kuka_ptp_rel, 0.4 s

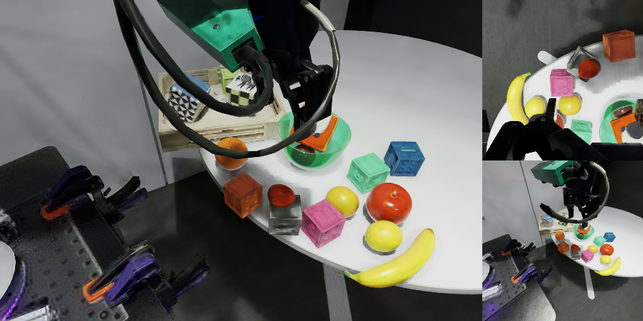R joints -8 -11 -15 -150 -4 145 -6, 419 -175 264, 9 -4 -99, 22 98 -2, 75. Camera 163 -394 519, 46 54 -70, 76 -65 -1

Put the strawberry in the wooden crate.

PTP_REL {A1 1.76, A2 11.44, A3 0.14, A4 4.35, A5 4.96, A6 2.91, A7 -2.97}
GRIP(76.0)
